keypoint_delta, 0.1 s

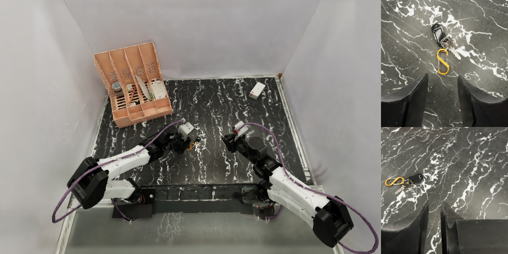R 137 810 414, -60 22 77, 79 0 61, 16. L -52 859 410, 63 59 50, 63 0 -78, 36. Camera 959, -3 86 50, 100 3 0

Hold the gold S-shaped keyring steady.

R500500500496500497504500503 L493488497497509491491510498
